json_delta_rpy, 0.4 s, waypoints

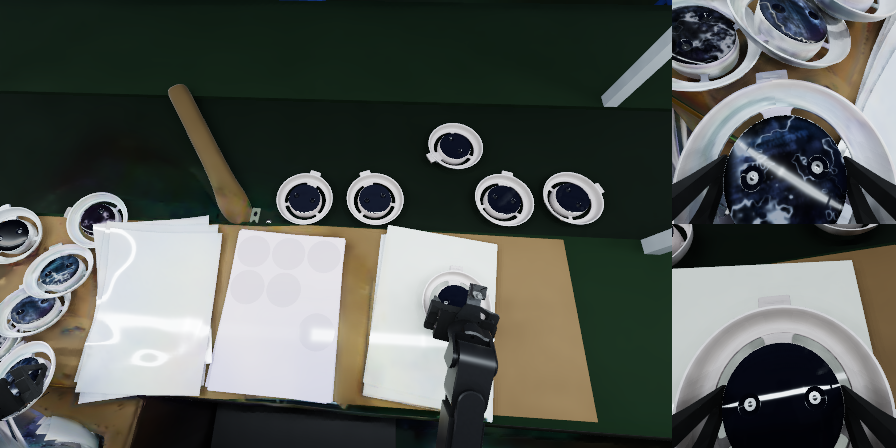R 414 -360 64, 65 -11 -75, -17 -99 0, 87. L 209 527 90, 46 23 -86, 51 -86 5, 87. Camera 304 -127 816, 35 5 -93, 6 -100 -3

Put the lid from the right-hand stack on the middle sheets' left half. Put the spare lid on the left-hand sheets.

{"right": {"position": {"x": -33.8, "y": 144.2, "z": 11.1}, "rotation": {"roll": -0.3, "pitch": -0.7, "yaw": 17.2}, "grip": 0.80}, "left": {"position": {"x": 9.1, "y": -65.6, "z": 11.6}, "rotation": {"roll": 1.5, "pitch": -0.3, "yaw": -7.4}, "grip": 0.79}}
